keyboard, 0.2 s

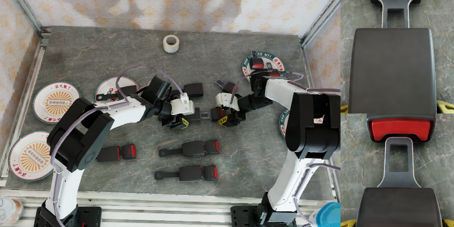R 204 822 353, -70 71 -4, -5 1 100, 53. L 74 826 347, 75 66 5, 6 0 -100, 48. Camera 839, 2 92 40, 100 -2 0

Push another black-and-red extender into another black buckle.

R> a1 w1 x41 L> x43
